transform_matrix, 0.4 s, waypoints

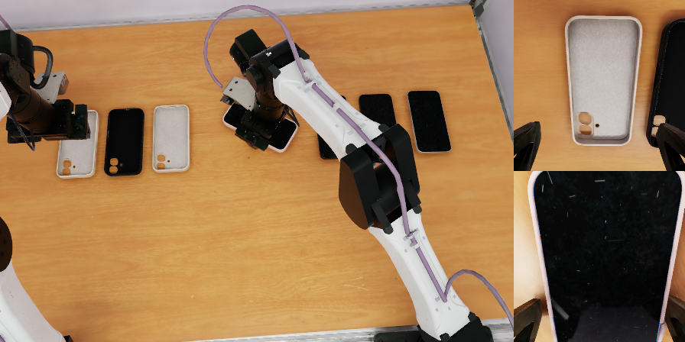R 455 -45 14, 5 8 -100, 83 -56 0, 91. L 437 350 78, 12 1 -99, -1 -100 -2, 90. Camera 58 -6 816, 35 -2 -94, -7 -100 -1
right matrix: 0.554 0.831 0.052 0.455 0.827 -0.557 0.076 -0.045 0.092 0.001 -0.996 0.014; gripper: 0.091
left matrix: 0.993 -0.014 0.117 0.437 -0.016 -1.000 0.013 0.350 0.117 -0.015 -0.993 0.078; gripper: 0.090

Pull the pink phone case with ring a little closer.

right matrix: 0.562 0.826 0.054 0.455 0.822 -0.564 0.079 -0.044 0.096 0.000 -0.995 0.018; gripper: 0.060
left matrix: 0.993 -0.014 0.115 0.437 -0.015 -1.000 0.011 0.349 0.115 -0.013 -0.993 0.077
